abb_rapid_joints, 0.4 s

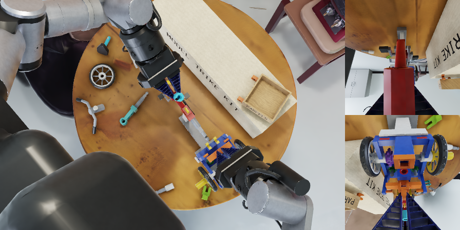R joints -23 -30 33 -90 -58 64 34, 316 -53 181, 6 47 -88, -99 10 -1, 10. L joints -38 43 -52 -54 115 60 19, 333 136 167, -7 -66 -74, 100 -10 0, 13. Camera 166 -33 1312, 11 12 -99, 74 -67 0
T_ROB_R: MoveAbsJ [-23.5,-30.5,33.2,-90.4,-57.9,63.8,34.1], vmax, fine, tool0;
T_ROB_R: g_MoveTo 9.6;
T_ROB_L: MoveAbsJ [-38.3,42.7,-52.2,-53.6,115.5,59.6,19.1], vmax, fine, tool0;
T_ROB_L: g_MoveTo 13.0;

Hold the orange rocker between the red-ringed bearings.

T_ROB_R: MoveAbsJ [-23.4,-29.8,33.7,-87.7,-58.1,62.5,32.1], vmax, fine, tool0;
T_ROB_R: g_MoveTo 0.0;
T_ROB_L: g_MoveTo 0.0;
